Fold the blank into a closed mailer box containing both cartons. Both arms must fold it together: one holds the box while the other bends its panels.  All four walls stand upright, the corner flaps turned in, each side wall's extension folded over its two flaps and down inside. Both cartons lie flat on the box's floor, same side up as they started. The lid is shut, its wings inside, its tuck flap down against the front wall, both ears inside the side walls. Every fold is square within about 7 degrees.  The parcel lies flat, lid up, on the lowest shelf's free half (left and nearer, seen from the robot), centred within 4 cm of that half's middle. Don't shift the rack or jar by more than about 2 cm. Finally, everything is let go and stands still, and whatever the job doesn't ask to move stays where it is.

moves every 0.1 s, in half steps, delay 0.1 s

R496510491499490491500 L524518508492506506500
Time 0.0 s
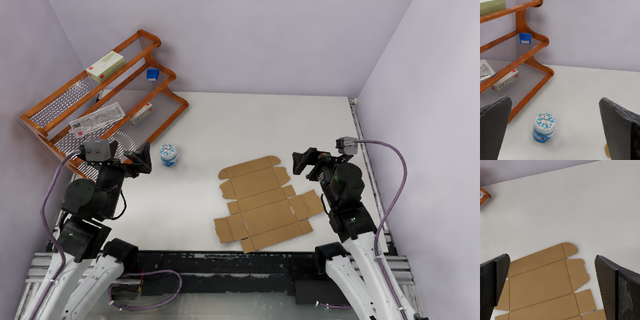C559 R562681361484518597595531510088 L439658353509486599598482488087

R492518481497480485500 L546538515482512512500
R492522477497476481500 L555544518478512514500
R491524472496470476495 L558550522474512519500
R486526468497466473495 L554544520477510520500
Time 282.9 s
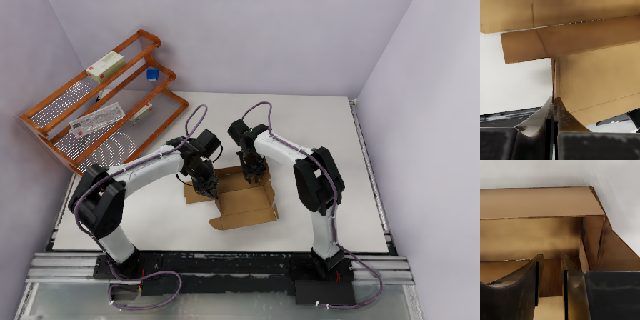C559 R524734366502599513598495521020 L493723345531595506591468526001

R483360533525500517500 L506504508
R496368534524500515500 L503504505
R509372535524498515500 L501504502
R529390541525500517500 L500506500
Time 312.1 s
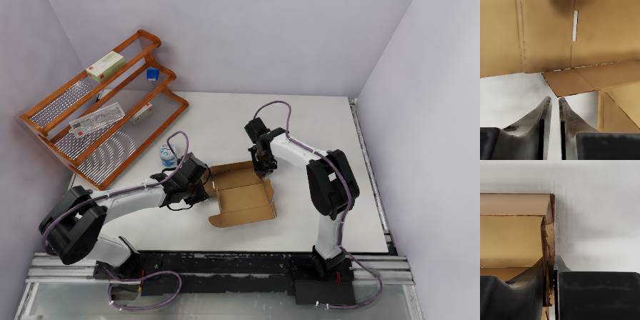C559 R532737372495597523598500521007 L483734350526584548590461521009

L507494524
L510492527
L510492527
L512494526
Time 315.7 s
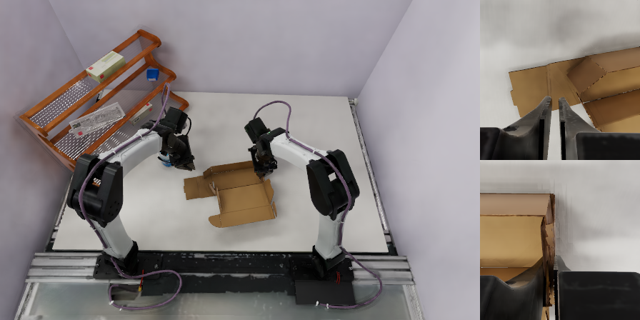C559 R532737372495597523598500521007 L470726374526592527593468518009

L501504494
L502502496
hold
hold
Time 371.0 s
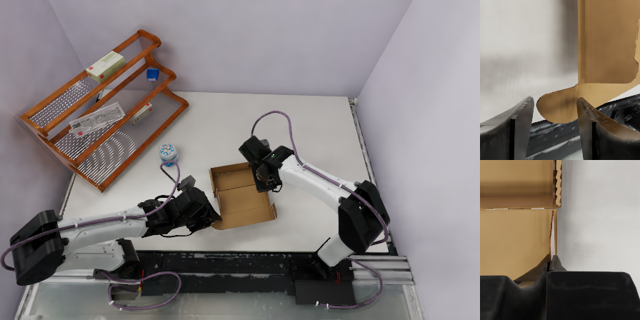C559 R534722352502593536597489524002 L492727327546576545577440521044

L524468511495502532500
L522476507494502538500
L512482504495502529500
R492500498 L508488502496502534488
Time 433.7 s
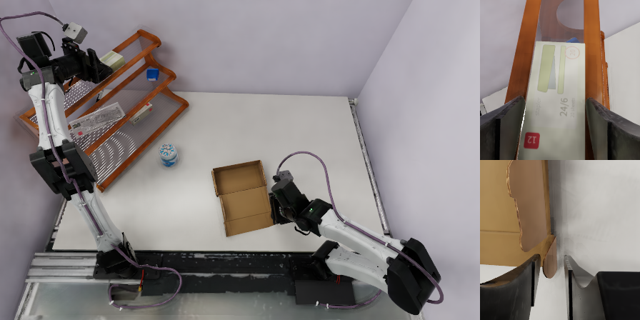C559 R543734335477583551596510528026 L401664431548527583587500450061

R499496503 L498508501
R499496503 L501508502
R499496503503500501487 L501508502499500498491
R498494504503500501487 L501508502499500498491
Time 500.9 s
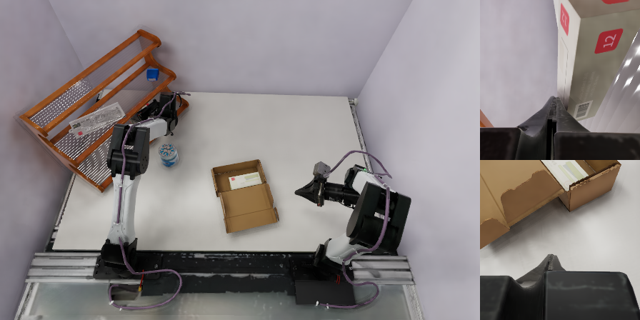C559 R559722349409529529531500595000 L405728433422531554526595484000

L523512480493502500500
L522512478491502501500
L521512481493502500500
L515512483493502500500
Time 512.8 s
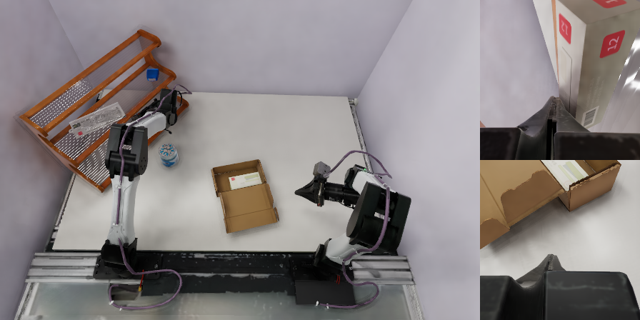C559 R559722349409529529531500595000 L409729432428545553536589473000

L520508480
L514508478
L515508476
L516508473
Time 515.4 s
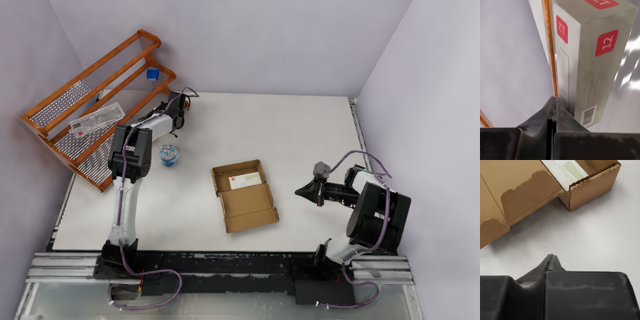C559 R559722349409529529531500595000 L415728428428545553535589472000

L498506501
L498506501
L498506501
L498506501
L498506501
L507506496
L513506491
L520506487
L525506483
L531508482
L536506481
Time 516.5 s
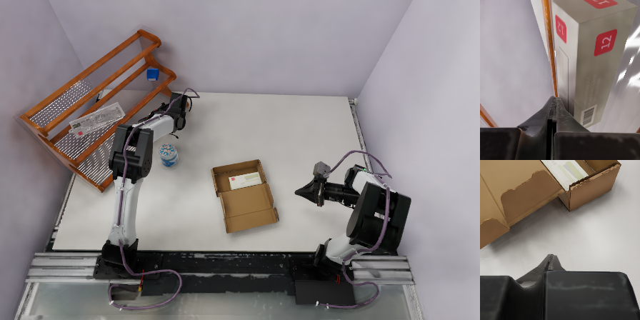C559 R559722349409529529531500595000 L416728426426544552534590473000

L531506489499504496500
L524506496500506493500
L519492504502506492500
L518480505503506491500
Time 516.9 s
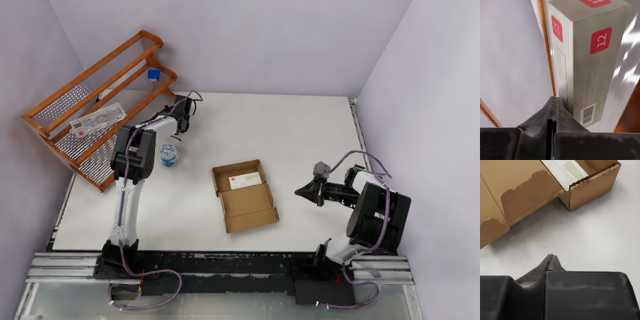C559 R559722349409529529531500595000 L418729424425543551533590472000

L548478514503506491500
L576478524504506492500
L597476534507504493500
L581478535512504492500
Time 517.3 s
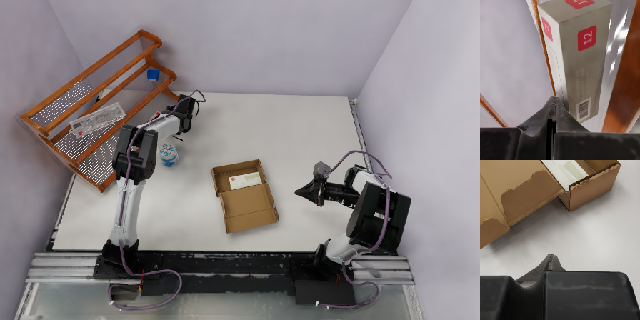C559 R559722349409529529531500595000 L422728423426546549533588467000

L569486536514502493500
L552492535514500493500
L550490546517500493500
L536476543521498496500
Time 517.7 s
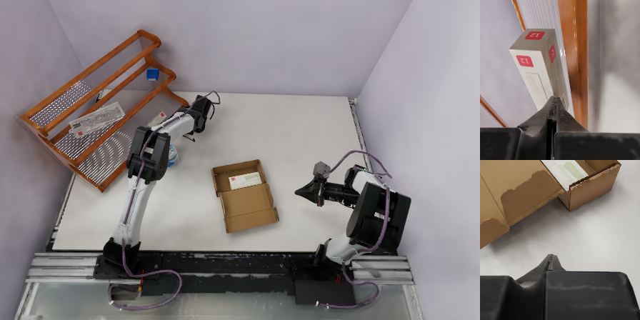C559 R559722349409529529531500595000 L434733425429549550533586462000

L528456542524496496500
L527452544527496494500
L531458547527498497500
L530460542525500498500
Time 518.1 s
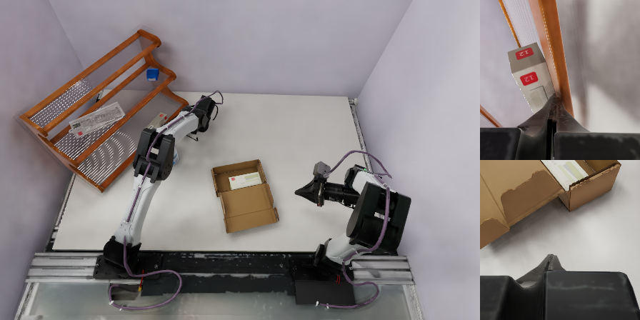C559 R559722349409529529531500595000 L437735427428550548534586462000

L529462541525500498500
L529464541524500496500
L529468541524500496500
L528468539524500496500
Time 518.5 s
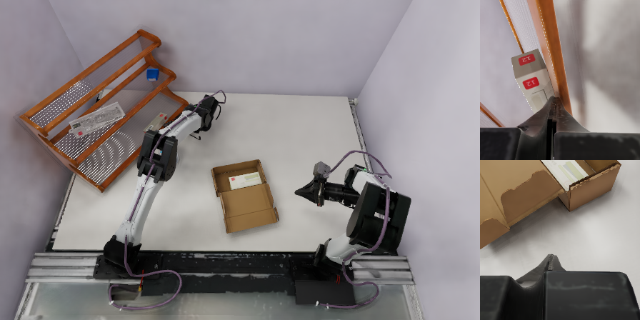C559 R559722349409529529531500595000 L439735428427549548534586462000

L523468535523500495500
L521468532524500493500
L518468531524502493500
L518468531524502493500
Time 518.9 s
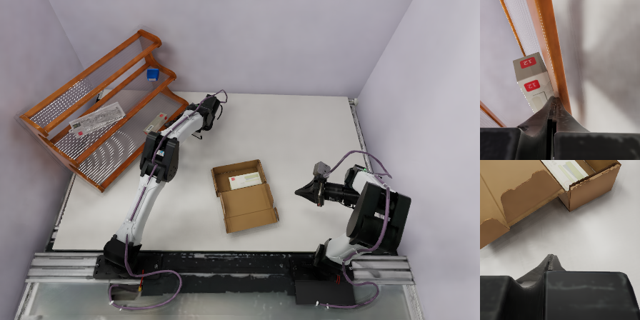C559 R559722349409529529531500595000 L440735429427549548533587463000

L518468531524502493500
L517466529522502493500
L513468527520502494500
L509470525517502493500
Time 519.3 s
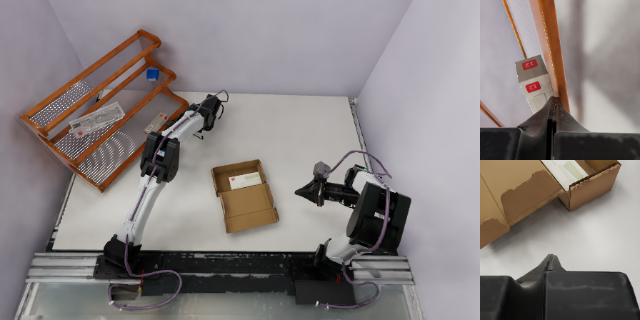C559 R559722349409529529531500595000 L441735430427548550534588465000

L506470520514500496500
L500472514509500499500
L498472508506500501500
L495482503
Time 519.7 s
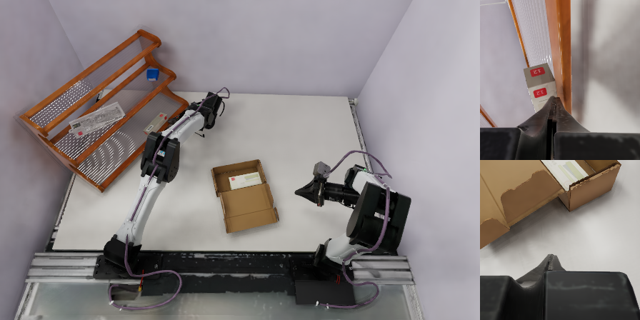C559 R559722349409529529531500595000 L443733432429547553536588471000

L493486497
L493488497
L493488497
L495488496
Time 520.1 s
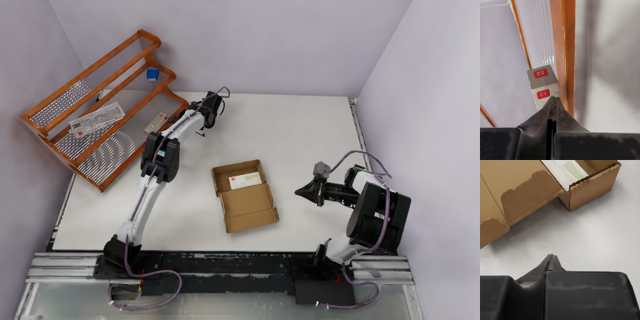C559 R559722349409529529531500595000 L443733433430547554536588470000

L495490496
L498490497
L495496496
L497502495
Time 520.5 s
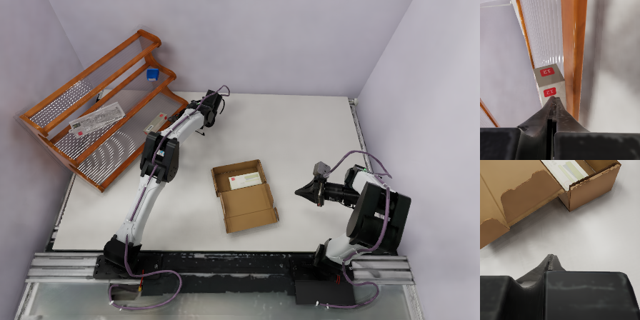C559 R559722349409529529531500595000 L443731433430546554536589471000

L497506495
L498506497
L498504497
L498506497
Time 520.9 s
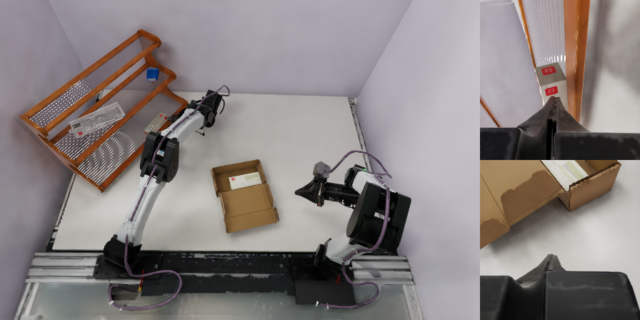C559 R559722349409529529531500595000 L443731433429546554536589471000

L499506498
L499504498
hold
hold
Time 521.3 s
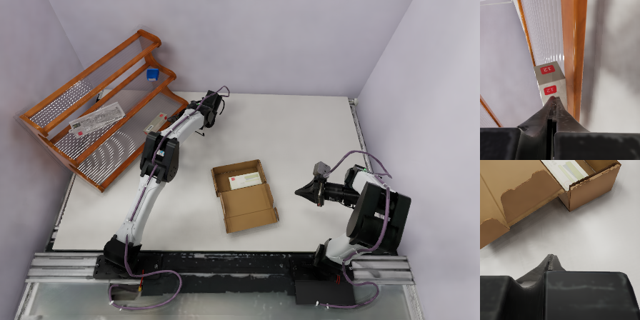C559 R559722349409529529531500595000 L442731433429546553535589471000

L484506498
L467512498
L459510510
L454498533507498496500
L451488549512498492500
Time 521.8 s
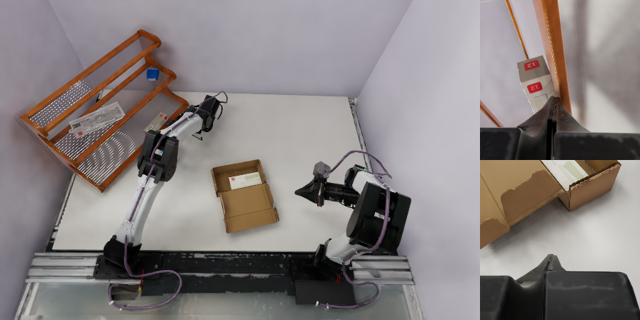C559 R559722349409529529531500595000 L439734430428546552532588466000

L450488548512500492500
L452494544509502492500
L456500539507504493500
L455502530504504492500
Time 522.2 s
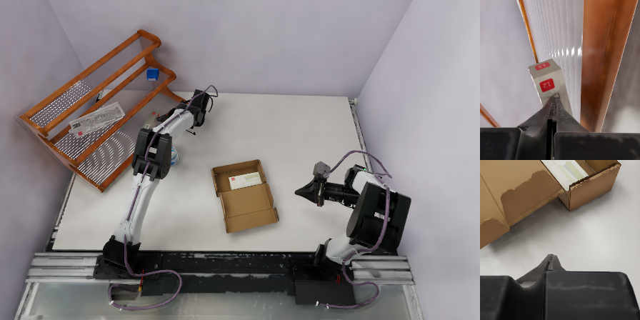C559 R559722349409529529531500595000 L431733435426544551533590470000

L452502525506506491500
L451496520506506491500
L453488517508506490500
L468484521512506489500
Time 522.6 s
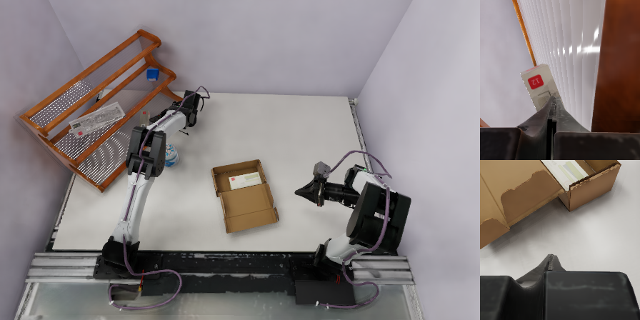C559 R559722349409529529531500595000 L423735435426545550532589467000

L469486515511504491500
L467492512509502492500
L467496508509502492500
L471498507507502493500
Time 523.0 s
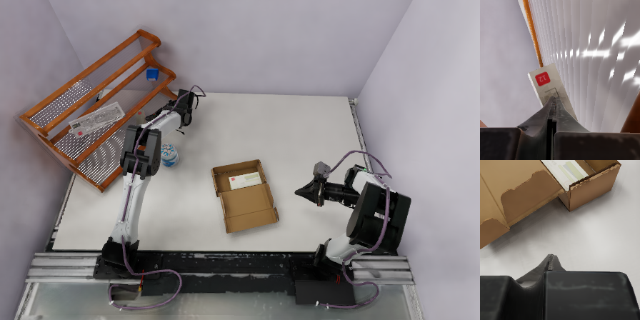C559 R559722349409529529531500595000 L419733435427545551533589469000

L480498506507504493500
L487498506506504491500
L489498505506504491500
L486498504506504491500
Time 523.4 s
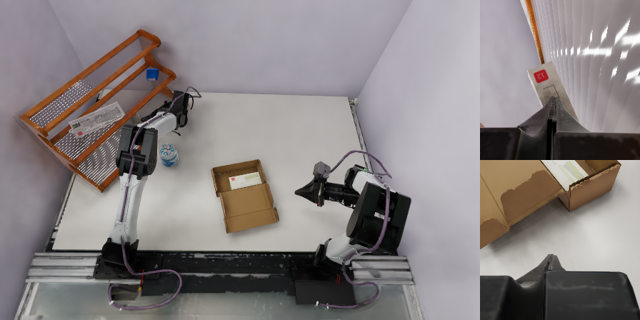C559 R559722349409529529531500595000 L416733433426545551533589469000

L487498506506504491500
L491498511506504491500
L496498515507504493500
L498498516509504492500
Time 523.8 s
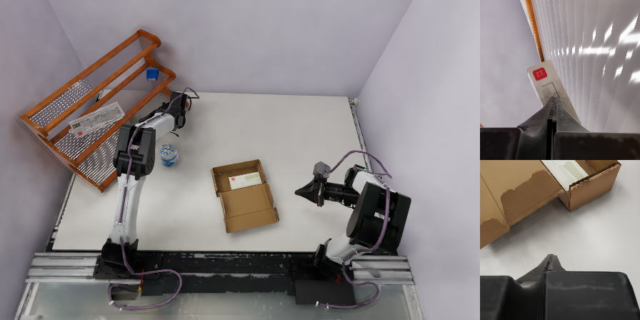C559 R559722349409529529531500595000 L414733432426545550533589468000

L500498514509504492500
L500498514506504491500
L500496514507504493500
L501494512506504494500
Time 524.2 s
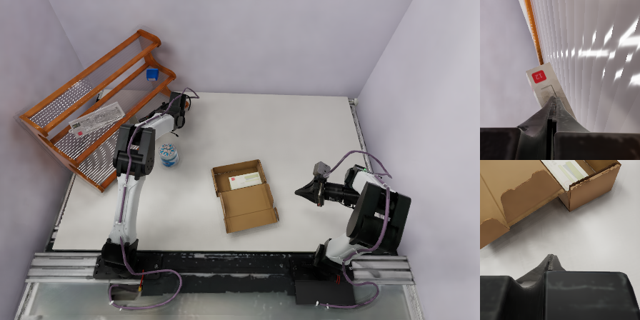C559 R559722349409529529531500595000 L414734432428546552534589469000

L501494509
L502496503
hold
L501506497
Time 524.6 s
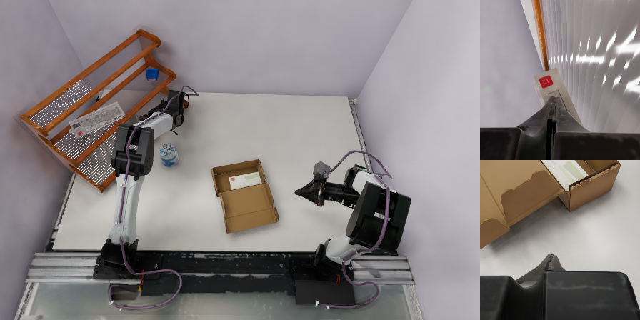C559 R559722349409529529531500595000 L414732434430546554536589472000

L499508496
L501506497
L499506498
L499504498
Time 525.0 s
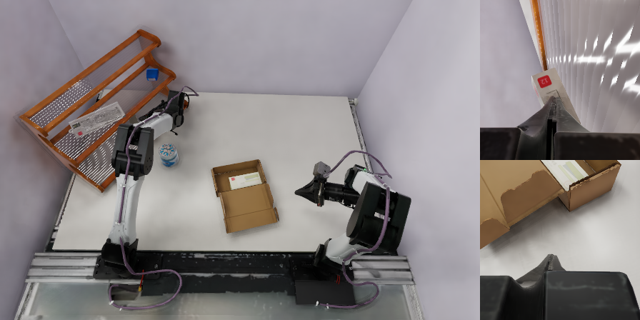C559 R559722349409529529531500595000 L414733434430546554536589471000

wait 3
L514500496
L528498491
L542496487
L547494483
L564482470510496493500
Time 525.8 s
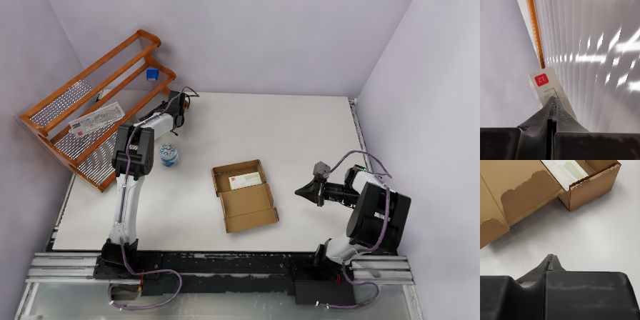C559 R559722349409529529531500595000 L415733433430547554536588470000

L573468459522494486500
L571458451528492481500
L564446445537492476514
L560442446545490470506
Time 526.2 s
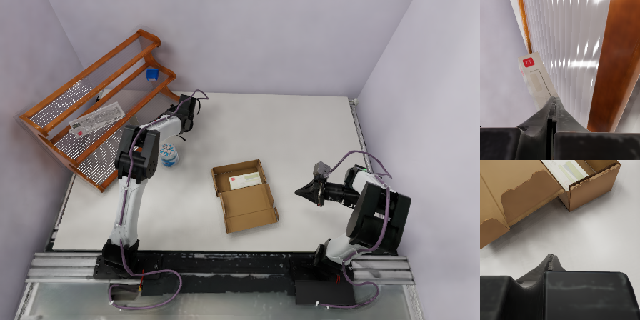C559 R559722349409529529531500595000 L426731427434548557541587473000

L541446449550488467509
L530446461555490464500
L517448472557490460510
L516450477556492458506
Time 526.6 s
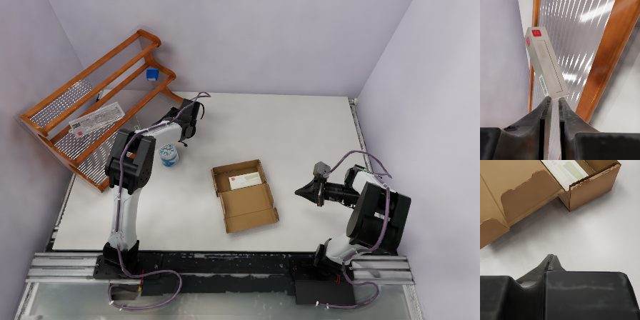C559 R559722349409529529531500595000 L431724418438546564552585490010

L515456483558494457510
L512462485557496455507
L506472487557498455512
L503476491557498455508
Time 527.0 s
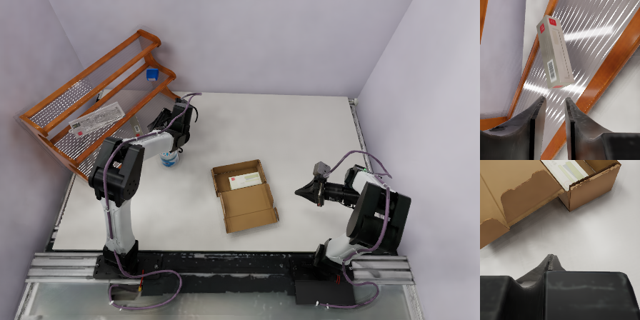C559 R559722349409529529531500595000 L430718412443540572565575510021

L496480493558498454512
L488480496558498454508
L483482497558498454512
L484480498560498453508
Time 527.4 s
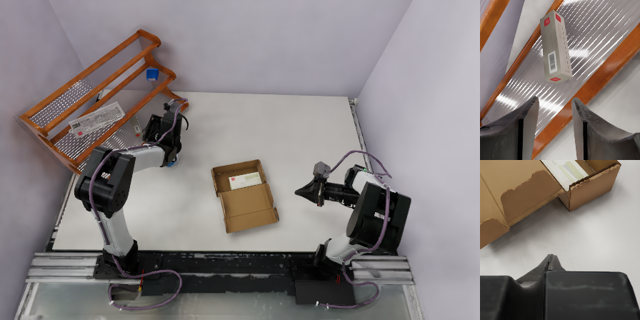C559 R559722349409529529531500595000 L428718406448533579577559525035

L483482504560500453511
L481484508560500453507
L478488517558502457508
L481488522553502460500
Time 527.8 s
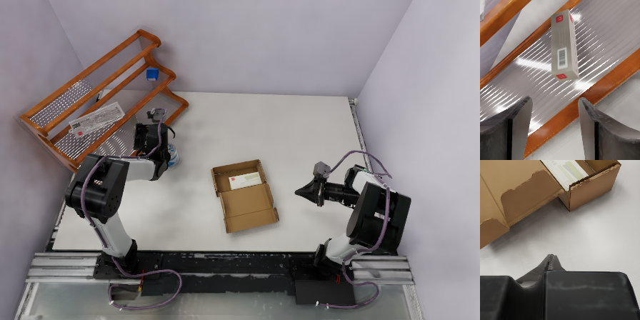C559 R559722349409529529531500595000 L422719403451525583584538539047

L486490526547504466500
L493498526539506472500
L497510521531506477500
L498514518524506479500
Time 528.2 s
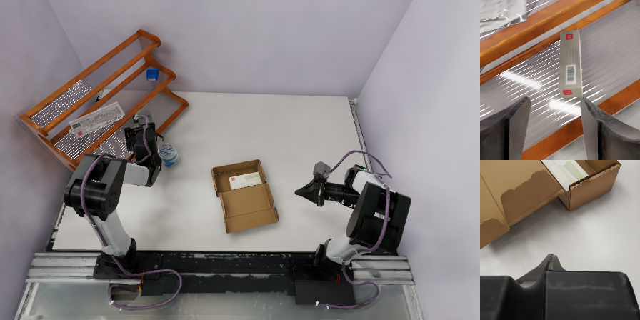C559 R559722349409529529531500595000 L417718404452514587587518546050

L497512517521506481500
L497512517521506481500
L497516514518504483500
L503518512513506487500
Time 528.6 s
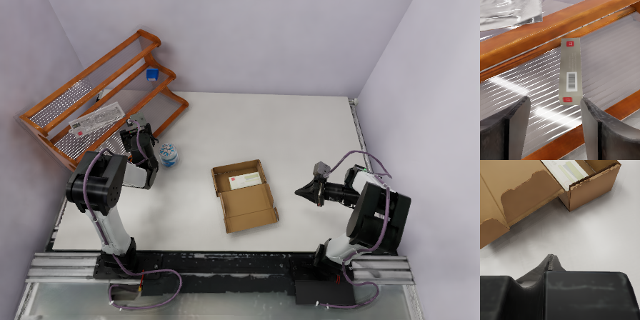C559 R559722349409529529531500595000 L415718405453509588588508547050

L507516510508506490500
L508512509507506493500
L508512509504504495500
L507516507501504494500
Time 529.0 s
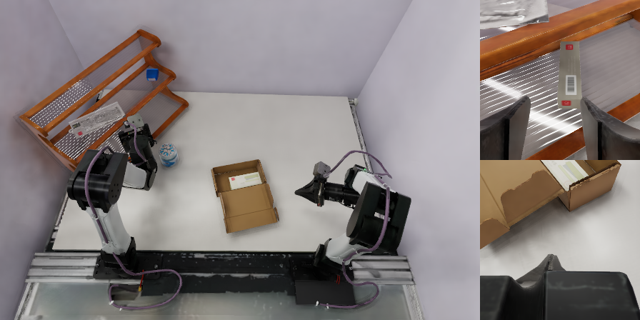C559 R559722349409529529531500595000 L414718406453507588588503547050

L507520507501504494500
L507516507499504496500
L505510504
L502500503
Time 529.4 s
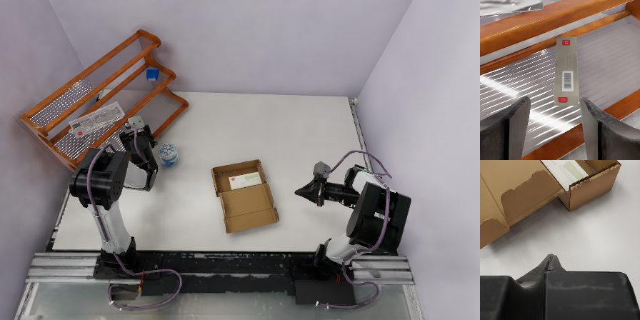C559 R559722349409529529531500595000 L415721406455508589589502545050

L499496503
L498496501
hold
hold
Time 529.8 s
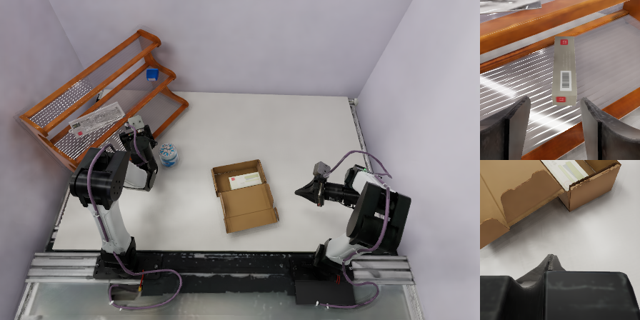C559 R559722349409529529531500595000 L415721406455508589589501545050

hold
L500508514
L500518529
L497526538
L497526538
L496512527
L497506521
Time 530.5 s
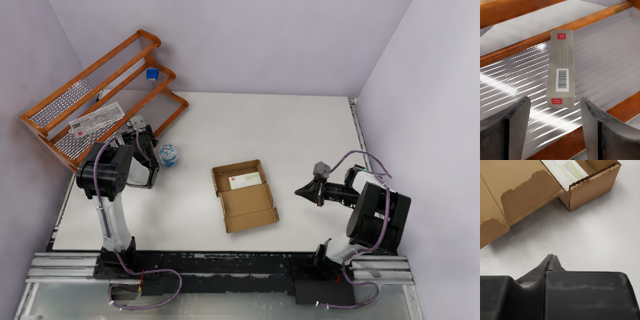C559 R559722349409529529531500595000 L415726410455510589589502545050

L498502518506502501500
L496504519
L497504517
L497502517
